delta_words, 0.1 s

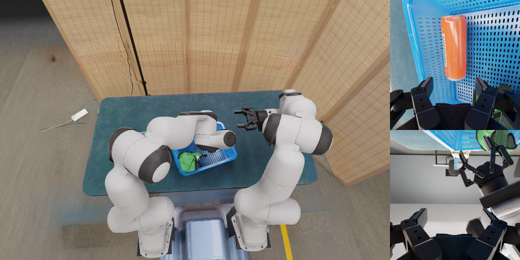R 226 974 637, -100 0 -7, 7 0 -100, 80. L 57 1102 570, -28 86 42, 22 49 -84, 64. Camera 1238, 0 86 50, 100 0 0

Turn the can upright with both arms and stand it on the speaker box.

R right 0 open 1 L right 10 down 49 away 21 tipaway 7 cw 1 tipright 5 open 1
